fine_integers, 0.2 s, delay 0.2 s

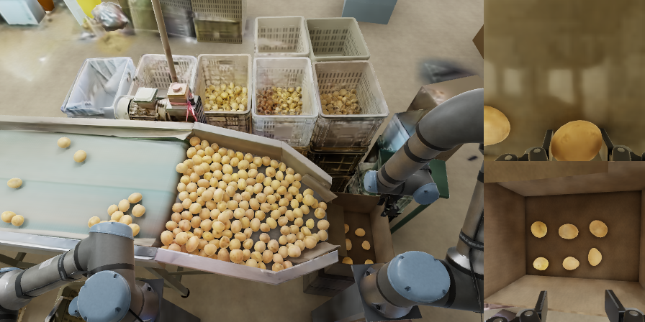R 338 -563 -172, -20 11 -97, 96 -18 -21, 58. L 42 635 -610, -8 -38 -92, 100 -1 -8, 47. Camera -123 36 950, 56 -1 -83, -6 -100 -3
33779,-56325,-17185,-22596,-18631,1235,5758,4169,63468,-60962,20378,20435,-4930,4656

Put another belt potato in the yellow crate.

33783,-56316,-17191,-22584,-18630,1225,5768,4208,63380,-61391,20378,20431,-4939,6231
